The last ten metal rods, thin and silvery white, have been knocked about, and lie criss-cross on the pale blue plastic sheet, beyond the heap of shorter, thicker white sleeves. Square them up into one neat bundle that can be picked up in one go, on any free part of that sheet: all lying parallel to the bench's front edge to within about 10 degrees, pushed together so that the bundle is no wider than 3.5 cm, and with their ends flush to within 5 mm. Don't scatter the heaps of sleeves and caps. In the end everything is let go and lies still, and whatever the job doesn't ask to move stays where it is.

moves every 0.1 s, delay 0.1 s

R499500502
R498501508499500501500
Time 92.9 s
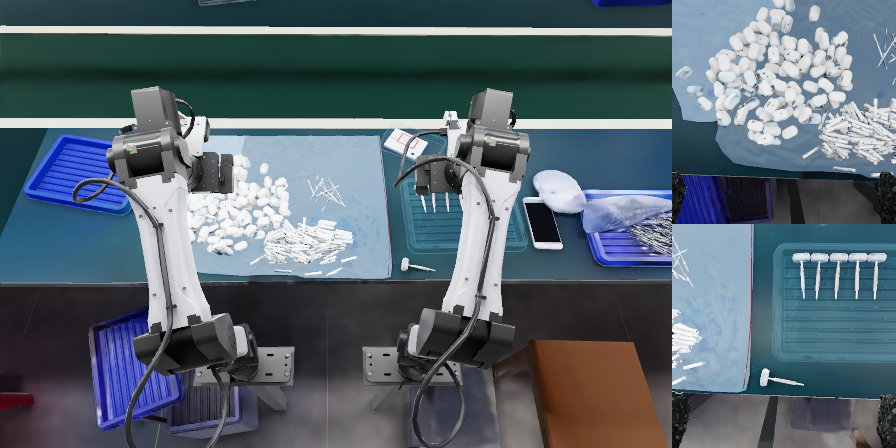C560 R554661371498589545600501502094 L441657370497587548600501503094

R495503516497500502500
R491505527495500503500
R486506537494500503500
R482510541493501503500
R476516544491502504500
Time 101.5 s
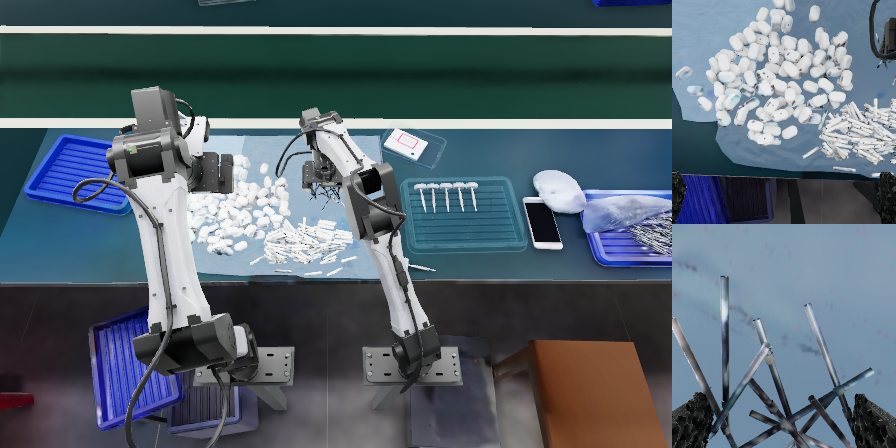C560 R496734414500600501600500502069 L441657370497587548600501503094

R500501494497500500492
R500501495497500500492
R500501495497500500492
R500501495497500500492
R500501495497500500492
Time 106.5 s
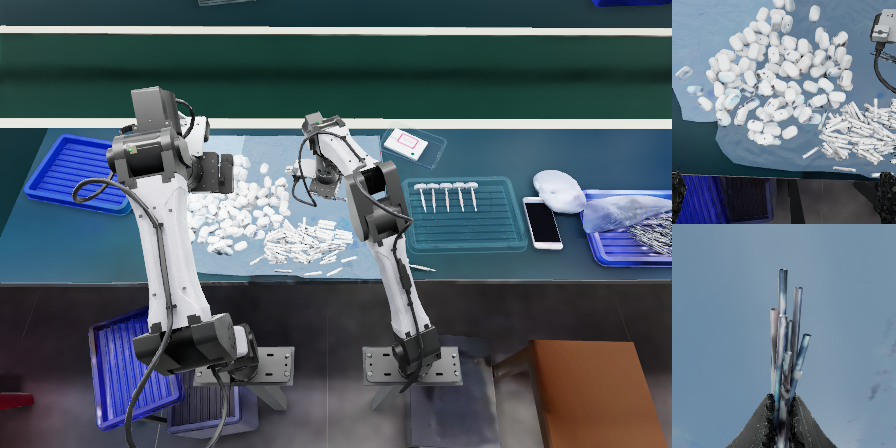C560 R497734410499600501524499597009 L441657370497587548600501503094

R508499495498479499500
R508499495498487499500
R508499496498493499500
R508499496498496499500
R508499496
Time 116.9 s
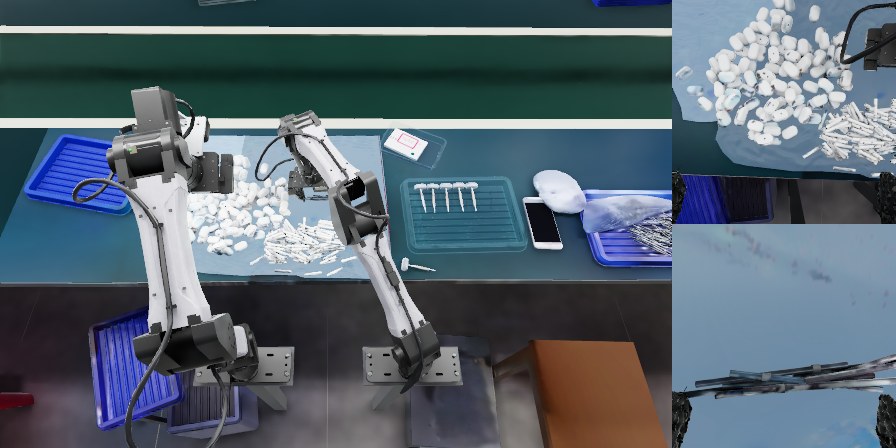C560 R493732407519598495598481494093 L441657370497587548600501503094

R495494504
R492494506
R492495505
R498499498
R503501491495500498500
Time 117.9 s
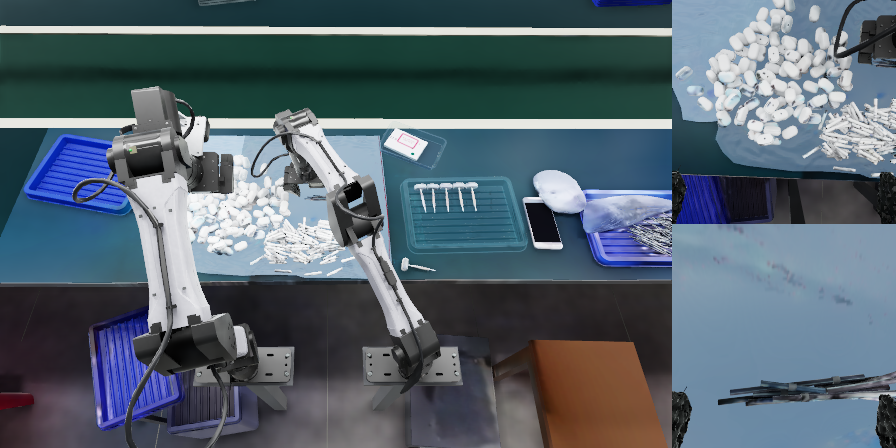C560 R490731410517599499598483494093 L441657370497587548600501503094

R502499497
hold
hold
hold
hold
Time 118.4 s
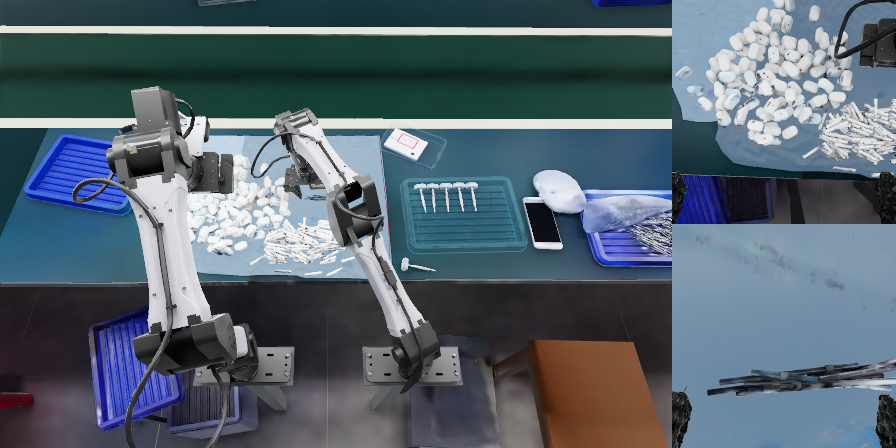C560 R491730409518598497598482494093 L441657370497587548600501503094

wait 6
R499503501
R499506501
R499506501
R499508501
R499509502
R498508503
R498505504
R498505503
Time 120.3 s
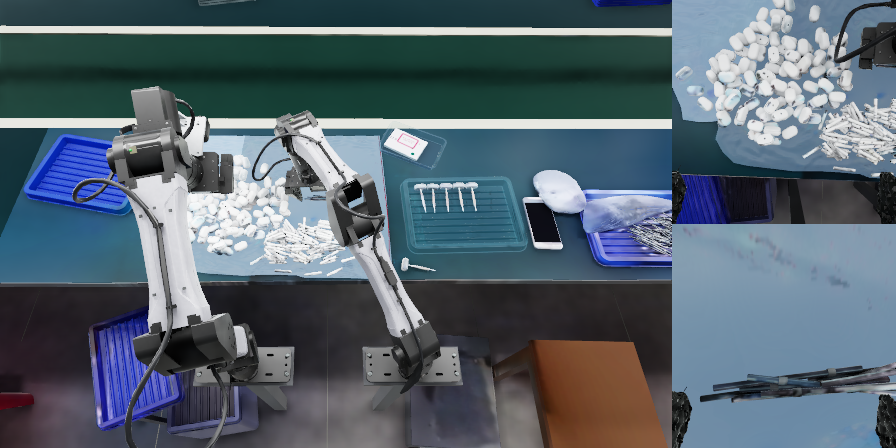C560 R491732408519598496598481494093 L441657370497587548600501503094

R498504503
R498504504
R499504502
R499504502
R499504502
R499504502
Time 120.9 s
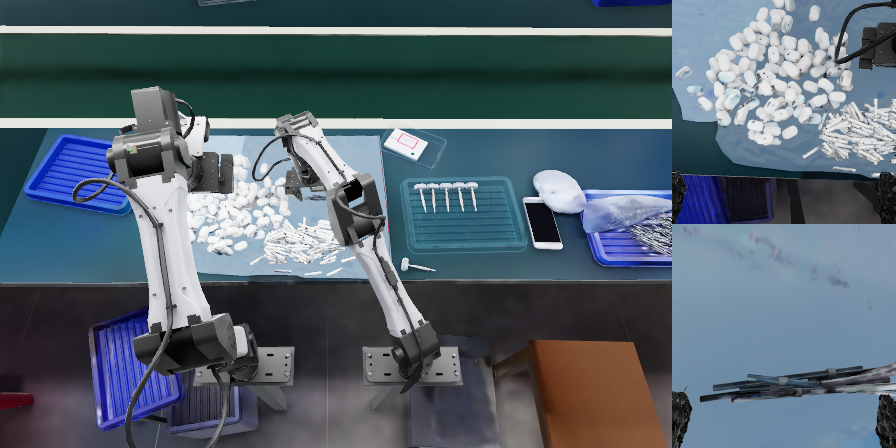C560 R491732408518598496598481494093 L441657370497587548600501503094

R499504502
R499504502
R498504502
R498504502
R499504502
R499504502
R500502501
R501500501
R507500500
R511500500
R515500500
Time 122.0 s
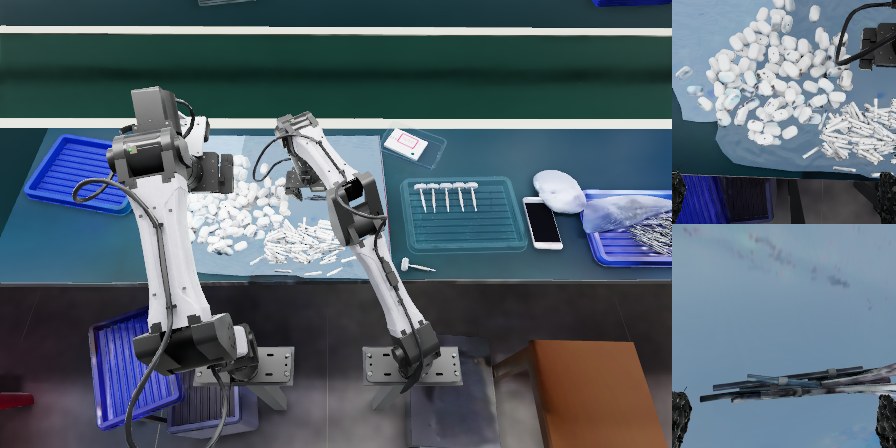C560 R491732408518598497598482494093 L441657370497587548600501503094

R519499500
R524499499
R528499499498499498500
R531498498498499497500
R532497497498498496500
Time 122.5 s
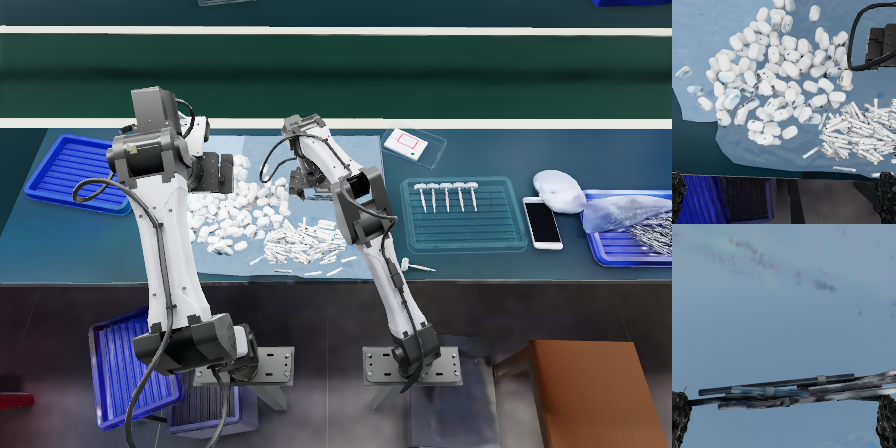C560 R494733408513599499599487493093 L441657370497587548600501503094

R532497496498498495500
R530497496497498494500
R529496495497498494500
R528496495497498493500
R528496494497499493500
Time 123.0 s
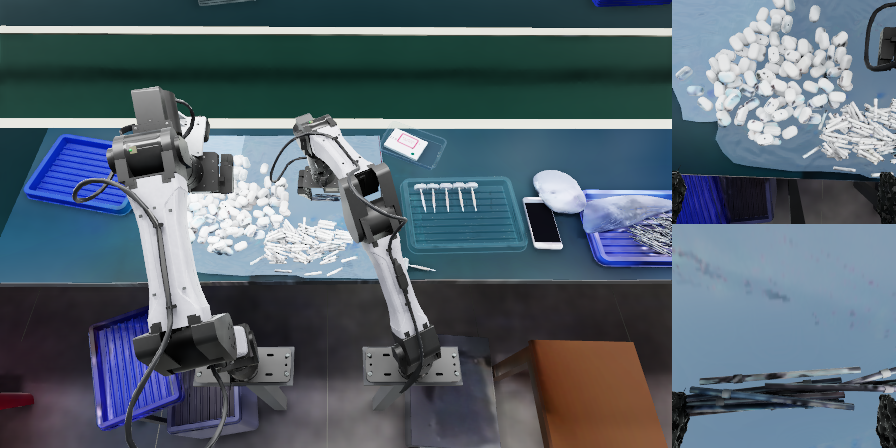C560 R498733409512599500599488493093 L441657370497587548600501503094

R528496494497499493500
R527496493497499494500
R525496493496498494500
R522496494496498494500
R519496494496498494500
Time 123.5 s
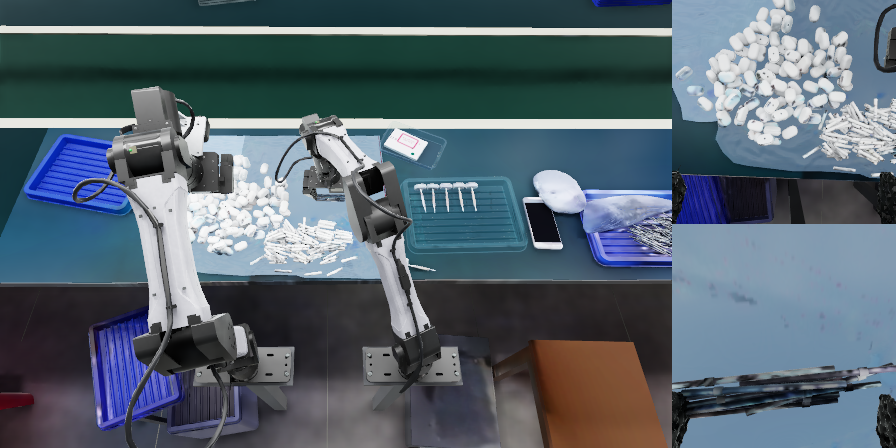C560 R502733409512599500599488492093 L441657370497587548600501503094

R518496493496498494500
R518496493496499494500
R518496493496499494500
R516496493496499494500
R513497493496499495500
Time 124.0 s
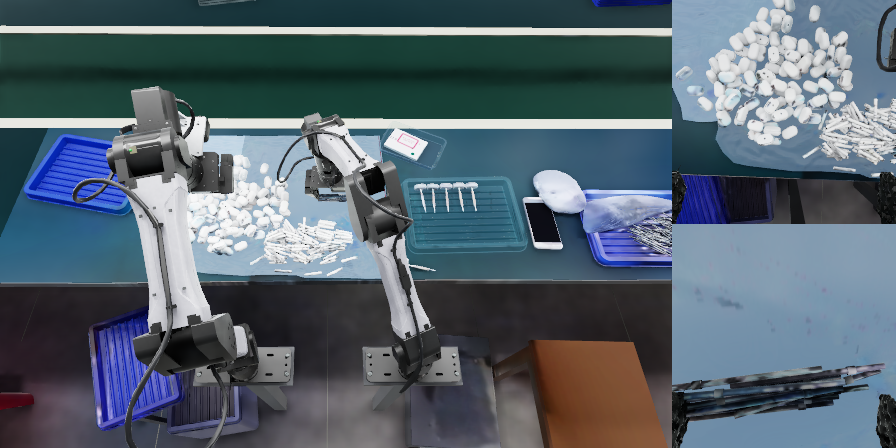C560 R504733409514599500599486493093 L441657370497587548600501503094

R507498493497499497500
R502498494
R499499495
R498499495
R498499495
R498499495
R499499495
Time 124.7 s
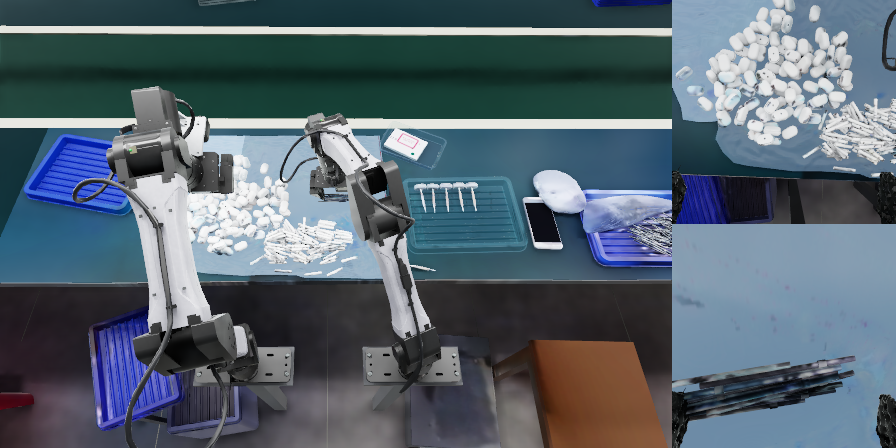C560 R507732408517598499598483494093 L441657370497587548600501503094

R498499496
R497500498
R497500498
R497500498
R497500499
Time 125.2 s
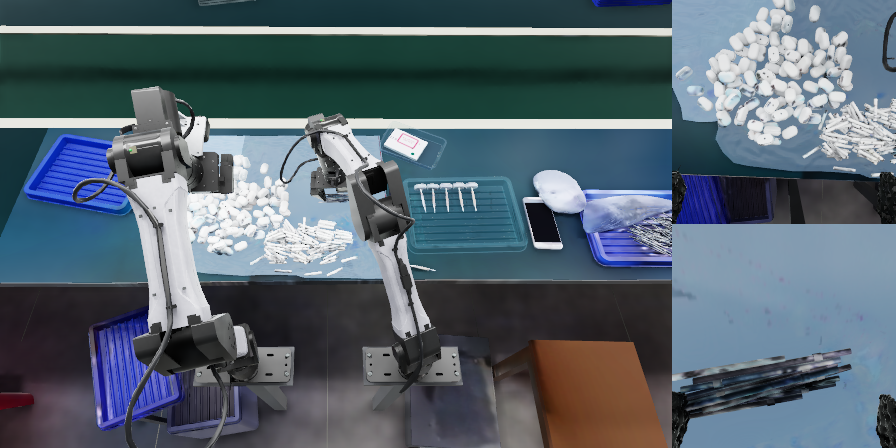C560 R507732408518598498598482494093 L441657370497587548600501503094

R497500500
R497500500
R498500500
R498500501
hold
R498500501
R498500501
R498500501
R498500501
R492500501500500504500
R487501502501500507500
R487483506506500508500
R487464511511500509500
R489464513512500507500
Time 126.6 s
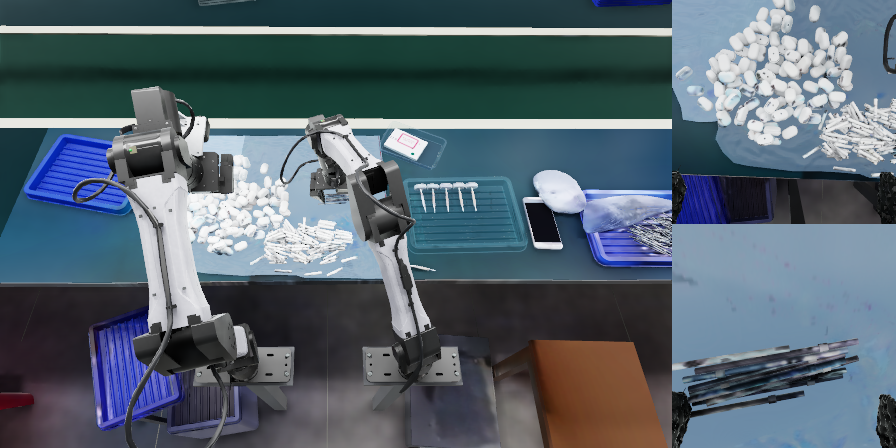C560 R507732406516599496599484494093 L441657370497587548600501503094

R490467516512500506500
R492477515510500505500
R492486513508500504500
R493488513507500503500
R493488513507500503500
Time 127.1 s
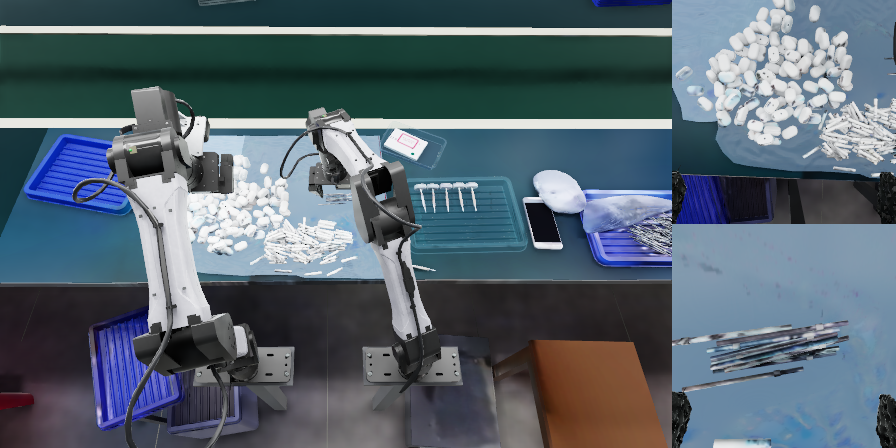C560 R506726406512599500599488494093 L441657370497587548600501503094

R493488513507500503500
R494488513507500503500
R494489513507500503500
R494490511506500502500
R496494508504500501500
R498499504
R499502501
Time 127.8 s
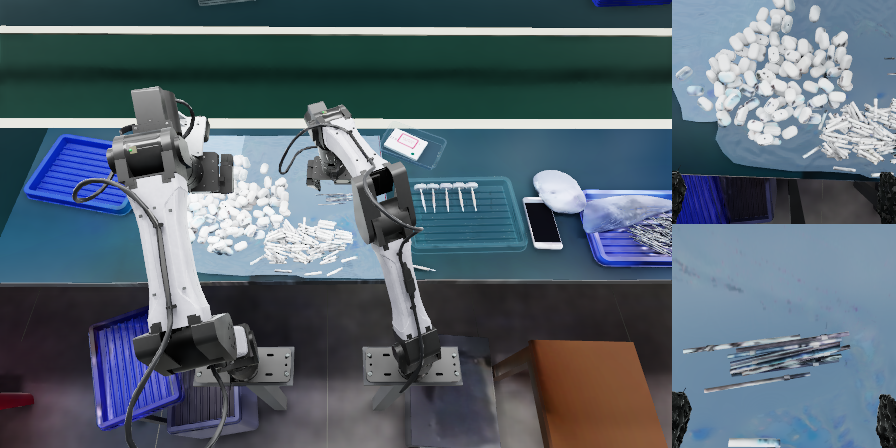C560 R504723409510599505599491493093 L441657370497587548600501503094

R500502500
R501502500
R500502499
R501503499
R501503499
R501503499
R501503499
R501503499
R501503499
R494508502497496498500
R488512505495493495500
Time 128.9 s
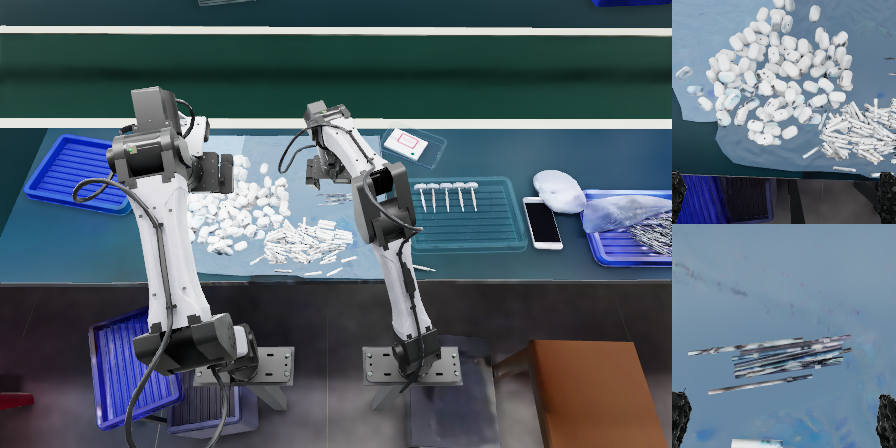C560 R503722410509599507599491493093 L441657370497587548600501503094

R484519505492490492500
R488528497487488489500
R498529489485490488500
R509522485487493489500
R516514482489496490500
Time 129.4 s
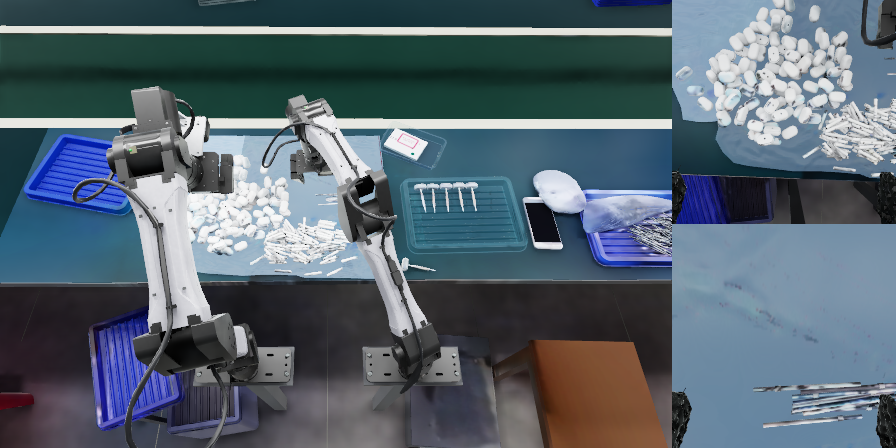C560 R493725417509599507600491503093 L441657370497587548600501503094

R517510484492497491500
R515509489494498492500
R514514490494498492500
R513515491495498493500
R511518492495499494500
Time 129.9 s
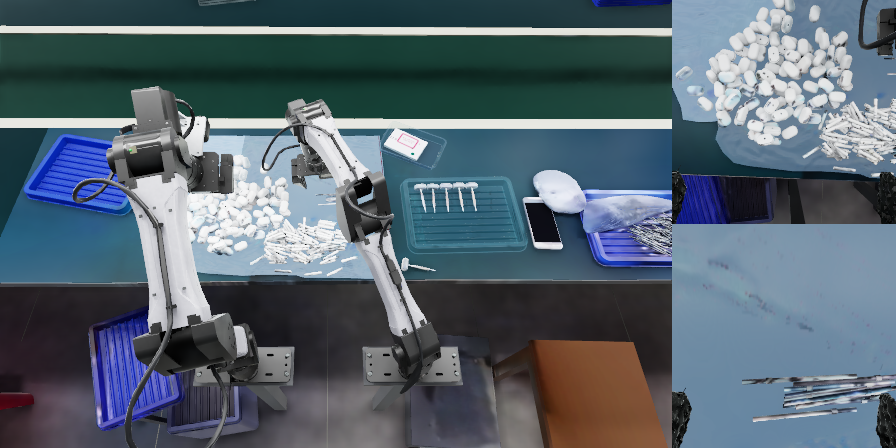C560 R495727414513599503599487505093 L441657370497587548600501503094

R510518494496499495500
R507514499499499497500
R506515501500499497500
R505512502501499497500
R503505505503499498500
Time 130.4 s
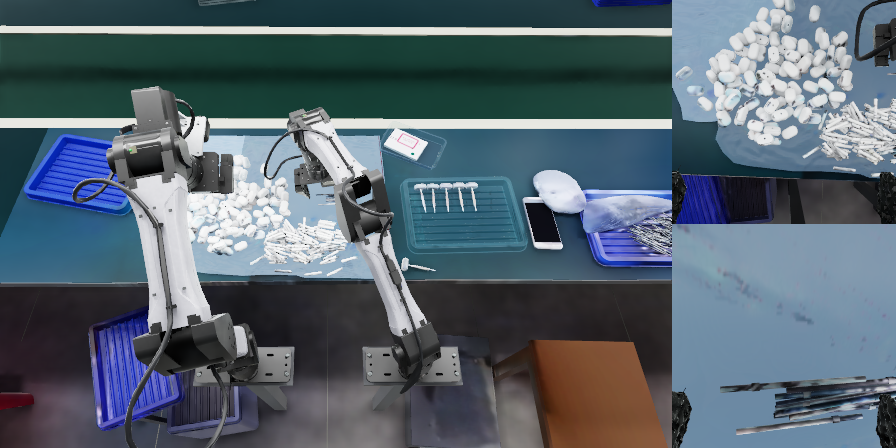C560 R497732411516599497599484507093 L441657370497587548600501503094

R504504505503499498500
R504504505503499498500
R504504505502499498500
R504504505502499498500
R504504505502499498500
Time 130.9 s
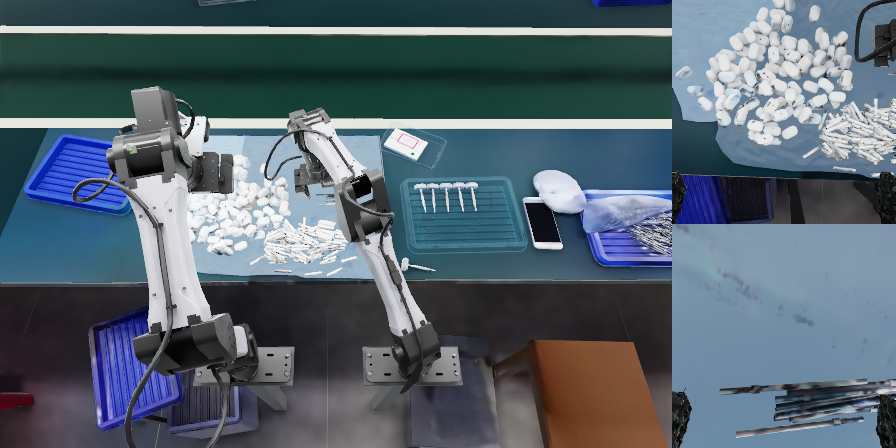C560 R497732411516599497599484507093 L441657370497587548600501503094

R504504505
R504504503
R503503503
R503503502
R503503502
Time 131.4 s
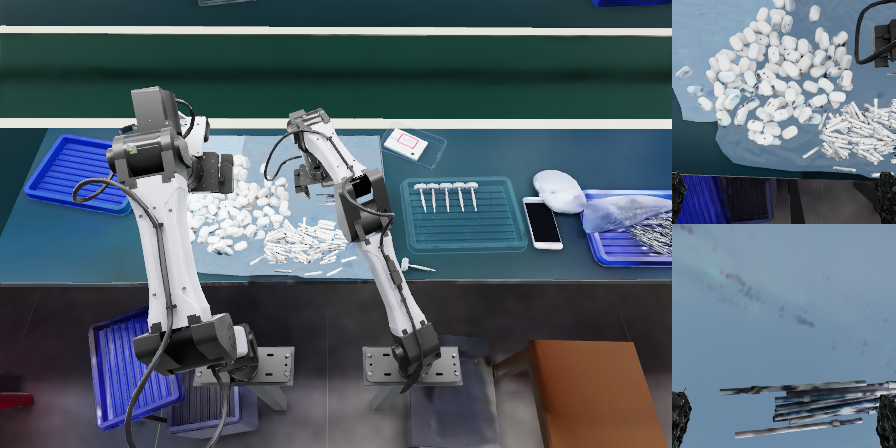C560 R497732411516599498598484508093 L441657370497587548600501503094

R502503502
R502504502
R502504502
R502504502
R502504502
R502503501
R502503501
R502503502
R503502501
R505500499
R511500500
R516500500
R520500501
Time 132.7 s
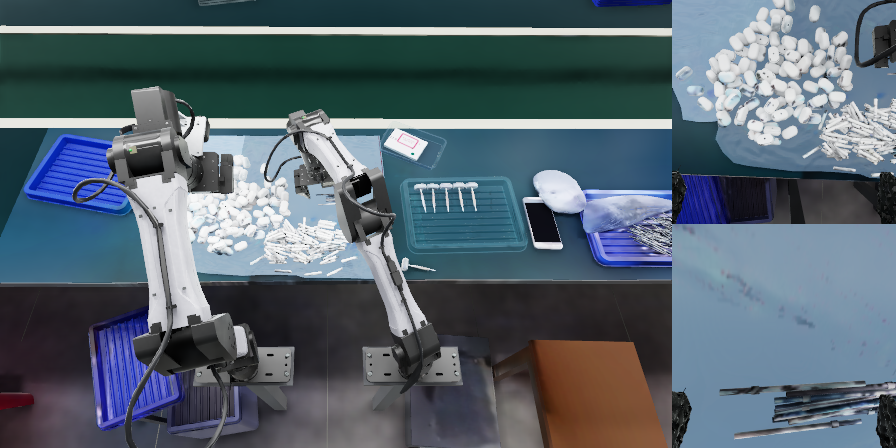C560 R497732412516599500598484509093 L441657370497587548600501503094

R523500501
R523500500
R519500498498502499500
R517500496497501499500
R516500495497501499500
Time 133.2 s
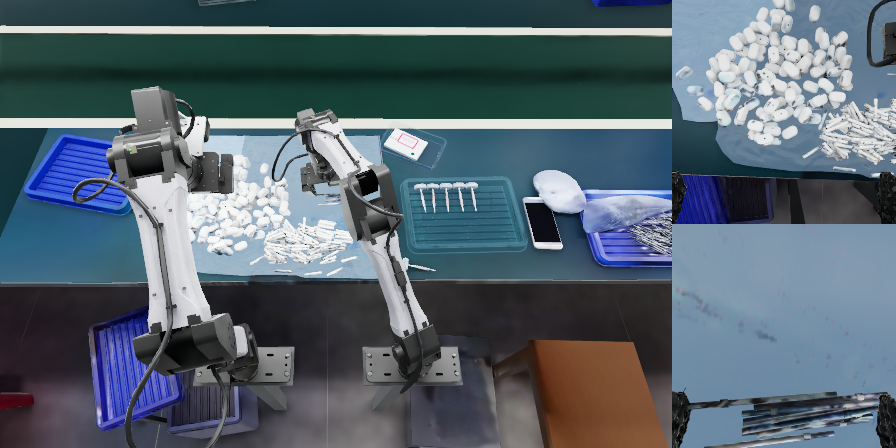C560 R501732414516599503598484508093 L441657370497587548600501503094

R518500495496501499500
R519500494496501499500
R517500494495501499500
R514500493495500499500
R510500492495500499500
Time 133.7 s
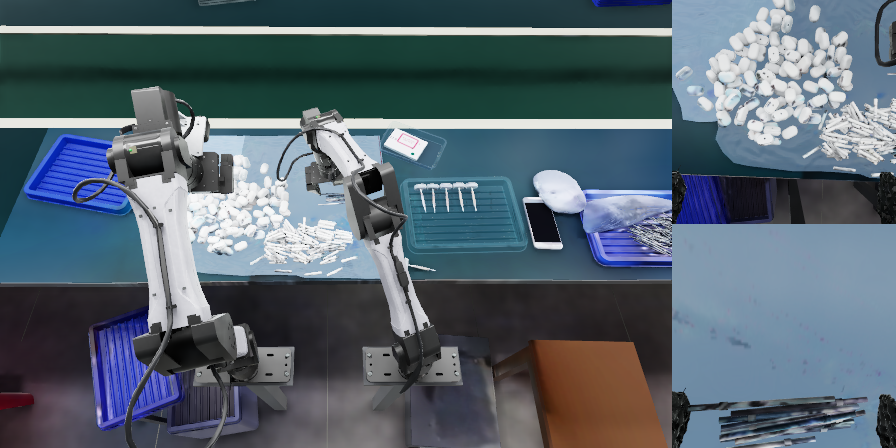C560 R504732415517599504598483507093 L441657370497587548600501503094

R507500491495500500500
R506500490495500500500
R506500490495500500500
R506500491495500500500
R505500491495500500500
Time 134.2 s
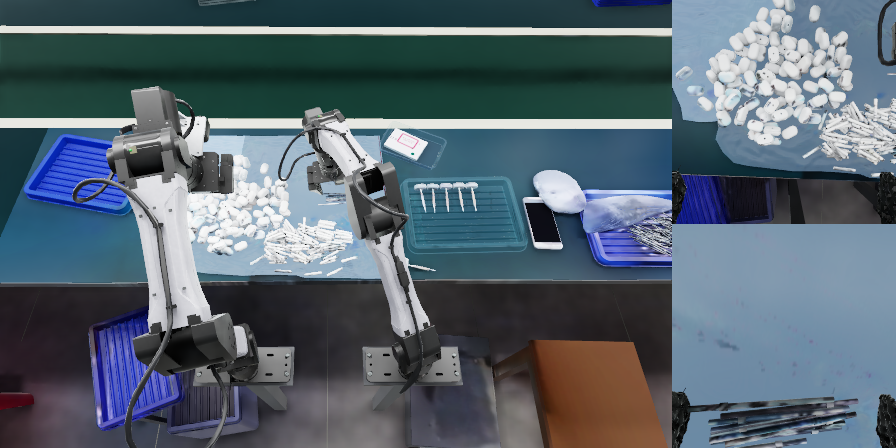C560 R505732415517598504598483507093 L441657370497587548600501503094

R504500491495500500500
R503500491496500499500
R502500491496500499500
R501500492496500499500
R501500492496500499500
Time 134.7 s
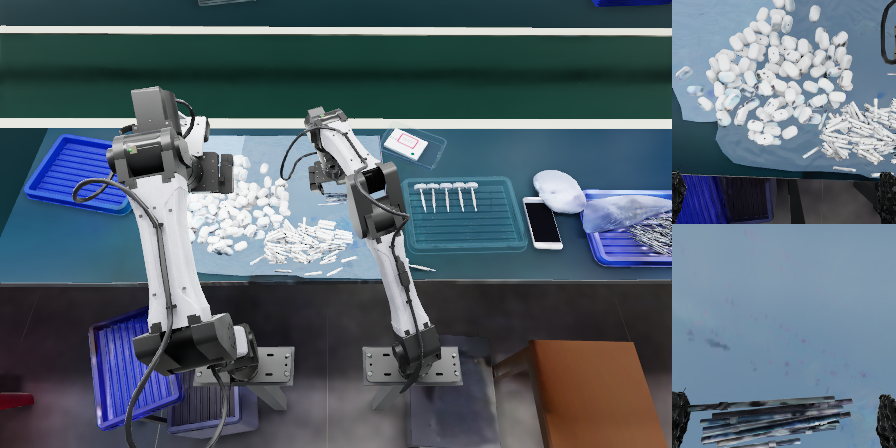C560 R506732414517599503598483507093 L441657370497587548600501503094

R500500494
R497500499
R495501503
R494501505
R494501505
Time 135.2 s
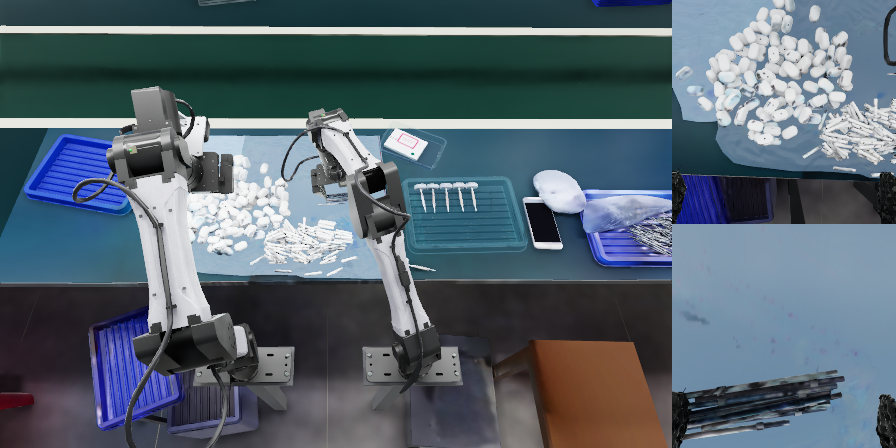C560 R508732411519598498598481508093 L441657370497587548600501503094

R495501505
R496501505
R496500505
R496500504
R497500504
R498500503
R498500502
